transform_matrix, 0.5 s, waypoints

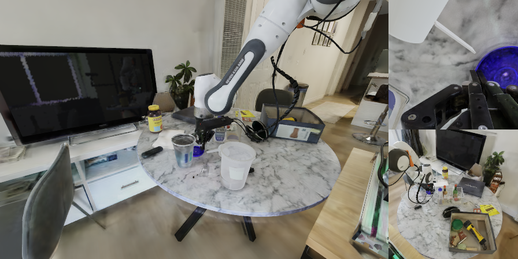R 624 186 15, 1 0 -100, 18 98 0, 3. Camera 146 637 430, 69 -58 -43, -64 -77 0
matrix: -0.983 0.183 0.011 0.624 0.183 0.983 -0.004 0.186 -0.012 -0.002 -1.000 0.015; gripper: 0.003

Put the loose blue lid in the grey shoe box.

matrix: -0.993 0.115 -0.002 0.594 0.115 0.993 -0.005 0.150 0.002 -0.005 -1.000 0.106; gripper: 0.000
